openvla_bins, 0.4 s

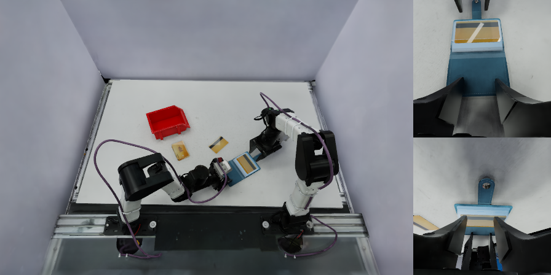R 218 78 1013, -9 57 82, 54 72 -44, 45. L 89 161 984, 83 -23 51, 48 75 -45, 50. Camera 946, 0 -51 -86

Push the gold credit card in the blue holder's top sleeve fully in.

128 129 128 128 129 128 121 128 128 128 128 128 128 135
